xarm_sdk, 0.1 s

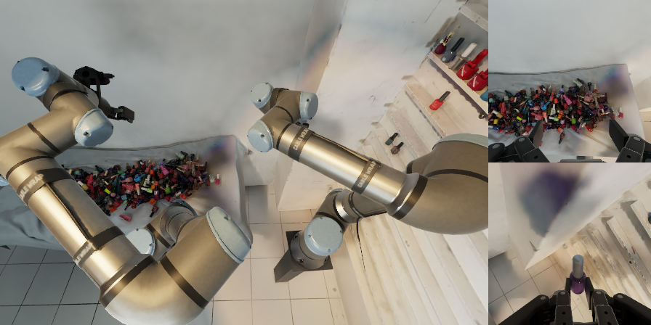R 387 -292 490, 16 -58 -80, -53 -73 43, 22. L 370 366 628, 49 2 -87, -2 -100 -3, 87. Camera -188 -29 1145, 57 -4 -82, -6 -100 0
right.set_servo_cartesian([387.1, -292.3, 490.0, 152.0, -24.8, -23.1])
right.set_gripper_position(217)
left.set_servo_cartesian([370.1, 366.3, 628.5, -177.8, -29.5, -2.3])
left.set_gripper_position(847)

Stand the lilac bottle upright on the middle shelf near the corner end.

right.set_servo_cartesian([382.7, -389.6, 532.7, 152.3, -38.0, -39.5])
right.set_gripper_position(5)
left.set_gripper_position(848)
